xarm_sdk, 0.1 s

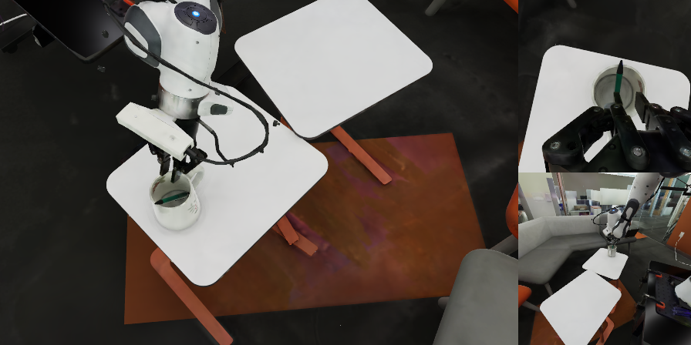R 552 -378 152, 6 -40 -91, -99 -15 1, 23. Camera 1002 -605 1076, -31 33 -89, 74 67 0
arm.set_servo_cartesian([552.5, -378.2, 152.2, 179.6, -24.1, -81.0])
arm.set_gripper_position(227)

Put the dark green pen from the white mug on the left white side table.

arm.set_servo_cartesian([558.3, -394.4, 120.5, 179.7, -24.1, -81.2])
arm.set_gripper_position(220)
